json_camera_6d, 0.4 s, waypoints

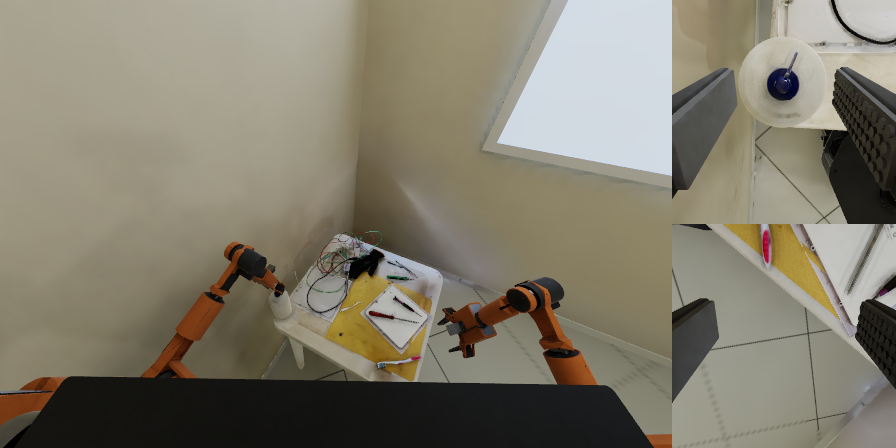R 352 361 731, -11 62 77, -17 -78 60, 70. L -231 246 867, 10 54 84, 92 28 -29, 52. Base. Camera 974, -1 -72 -70
{"right": {"position": [0.352, 0.361, 0.731], "rotation": [-0.980, 0.062, -0.189, -0.166, -0.779, 0.605], "gripper": 0.070}, "left": {"position": [-0.231, 0.246, 0.867], "rotation": [0.388, -0.797, 0.463, 0.916, 0.277, -0.291], "gripper": 0.052}, "base": [0.000, 0.000, 0.000]}

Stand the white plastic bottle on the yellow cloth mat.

{"right": {"position": [0.352, 0.361, 0.731], "rotation": [-0.980, 0.062, -0.189, -0.166, -0.779, 0.605], "gripper": 0.073}, "left": {"position": [-0.229, 0.262, 0.882], "rotation": [0.387, -0.797, 0.464, 0.916, 0.275, -0.292], "gripper": 0.046}, "base": [0.000, 0.000, 0.000]}
